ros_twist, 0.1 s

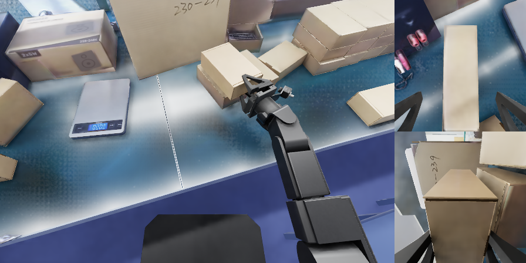R 617 -120 116, 87 49 0, 0 0 -100, 55. L 526 663 156, 48 -14 -86, -27 -96 0, 99. Base. Camera 217 24 517, 50 0 -87, 0 -100 0

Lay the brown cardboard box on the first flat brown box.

right_twist: {linear: {x: 0.007, y: -0.010, z: -0.065}, angular: {x: 0.00, y: 0.00, z: 0.00}}
right_gripper: {position: 0.015}
left_twist: {linear: {x: 0.000, y: 0.000, z: 0.000}, angular: {x: 0.00, y: 0.00, z: 0.00}}
left_gripper: {position: 0.100}
cmd_vel: {linear: {x: 0.000, y: 0.000}, angular: {z: 0.00}}
